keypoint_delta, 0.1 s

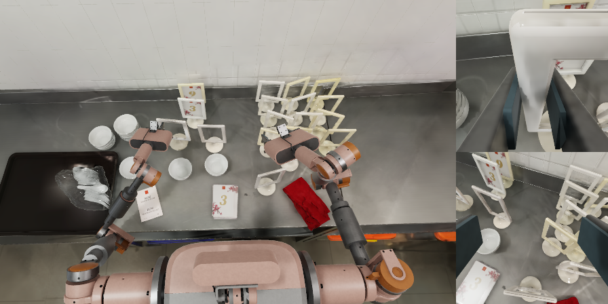R 157 843 425, -29 67 68, 92 0 40, 69. L -288 1032 567, 9 52 85, 99 0 -11, 16. Camera 1277, 0 92 39, 100 0 0

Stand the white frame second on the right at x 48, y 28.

R500500500495500499504500502 L506555499472502502499502496
